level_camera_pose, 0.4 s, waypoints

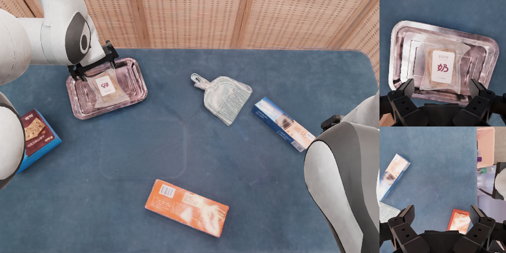R 268 542 129, 0 100 -4, -11 -4 -99, 85. L -273 744 473, 0 100 0, -85 0 -52, 85. Camera 852, 1 93 37, 100 -1 0
R567635282500600496489496401085 L432686368500600500415500448085

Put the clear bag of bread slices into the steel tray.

L432688368500600500415500448085
